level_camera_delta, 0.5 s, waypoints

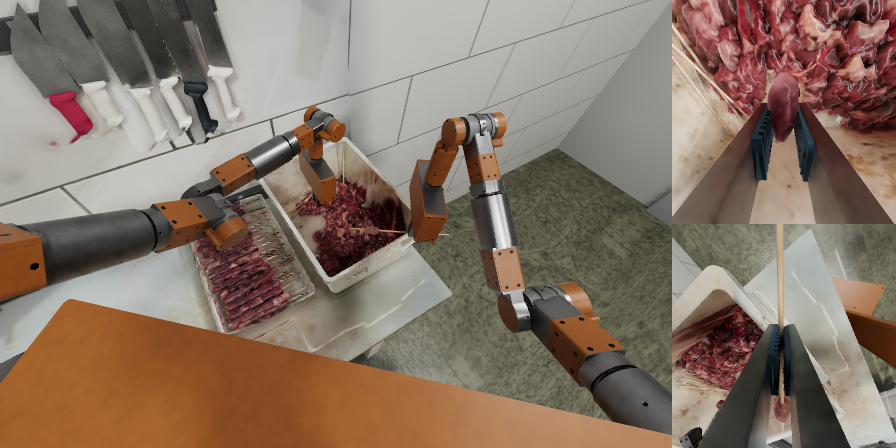R 196 590 405, 0 100 0, -8 0 -100, 2. L -50 687 584, 0 100 -1, 44 -1 -90, 16. Base. Head 12 54. Camera 810, 1 81 58, 100 -1 0

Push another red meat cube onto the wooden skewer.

R500503500500500500498 L516427405501535500494 E499500
